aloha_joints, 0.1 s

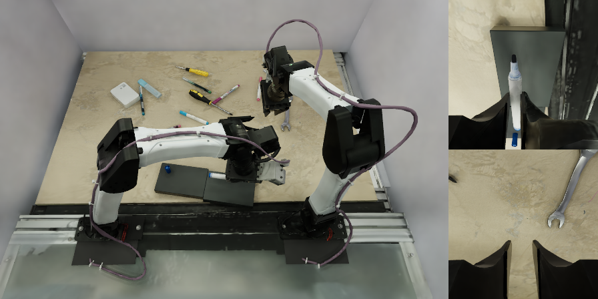R joints 17 98 77 -43 5 10, 364 -200 106, 41 4 -91, 11 -99 1, 27. L joints -73 117 98 -61 2 26, 131 -75 84, 1 -18 -98, -99 15 -4, 14. Camera -186 -36 830, 49 -1 -87, -1 -100 0
[-1.271, 2.037, 1.706, -1.059, 0.034, 0.462, 0.16, 0.292, 1.715, 1.343, -0.759, 0.087, 0.170, 0.31]

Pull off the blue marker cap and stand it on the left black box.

[-1.261, 2.045, 1.660, -1.027, 0.061, 0.476, 0.00, 0.278, 1.667, 1.329, -0.744, 0.111, 0.190, 0.30]
